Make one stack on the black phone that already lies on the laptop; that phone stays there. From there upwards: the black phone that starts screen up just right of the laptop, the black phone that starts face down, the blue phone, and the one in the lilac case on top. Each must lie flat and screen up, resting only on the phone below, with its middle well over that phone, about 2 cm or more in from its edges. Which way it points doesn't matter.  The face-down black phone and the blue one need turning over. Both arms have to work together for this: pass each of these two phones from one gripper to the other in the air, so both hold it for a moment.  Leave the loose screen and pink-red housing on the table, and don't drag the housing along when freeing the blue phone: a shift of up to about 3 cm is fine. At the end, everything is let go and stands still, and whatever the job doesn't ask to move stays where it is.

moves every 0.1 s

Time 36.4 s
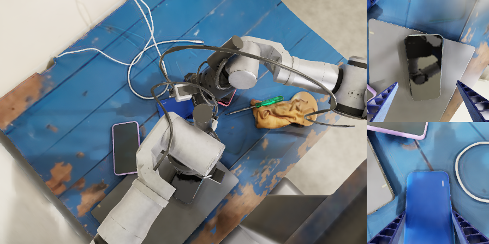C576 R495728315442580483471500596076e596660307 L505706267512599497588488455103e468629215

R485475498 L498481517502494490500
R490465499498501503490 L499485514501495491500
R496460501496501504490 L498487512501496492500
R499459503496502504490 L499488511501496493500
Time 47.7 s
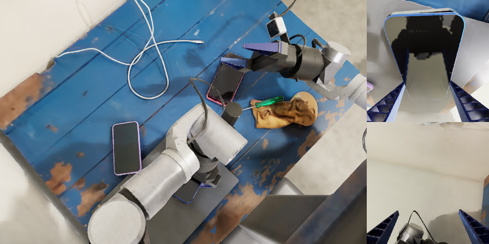C576 R525664331408462504463592514102e632667285 L501716259487597478587500450085e475623232

L500501499500500500518
hold
hold
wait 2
L499487501
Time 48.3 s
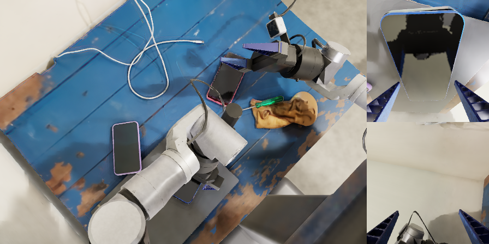C576 R525664331408462504463592514102e632667285 L501717259487597478587500450095e475623232

L499475501
L486478508502495501500
L474487514504490500500
L468491515504488500500
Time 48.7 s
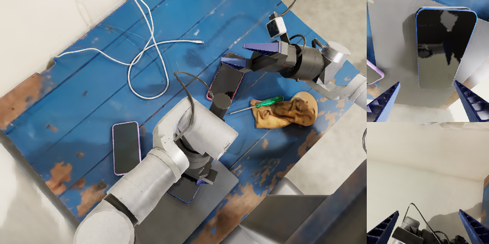C576 R525664331408462504463592514102e632667285 L496709262489597479590501456095e472618230

L468496515504488500500
L468501516505487499500
L467503515505486499500
L467505515504487499500
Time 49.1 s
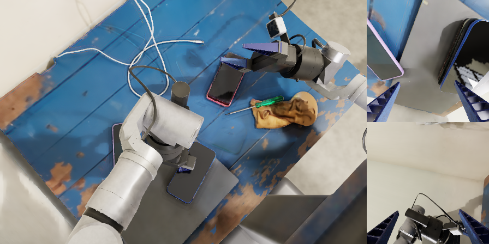C576 R525664331408462504463592514102e632667285 L484709269493599485596503472095e469617226

L467506515504487499500
L466506515504486500500
L479504508502492500500
L481505509503492499500e502509499
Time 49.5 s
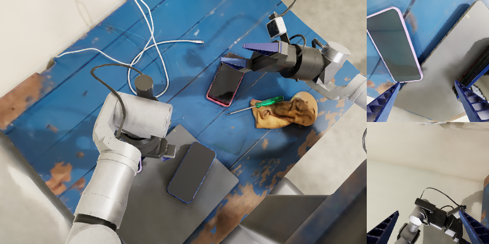C576 R525664331408462504463592514102e632667285 L471711275495599489599504489095e469618225

L477507513504490499500e503511501
L471508513504488500500
L480506509503492499500
L486508506502494499500
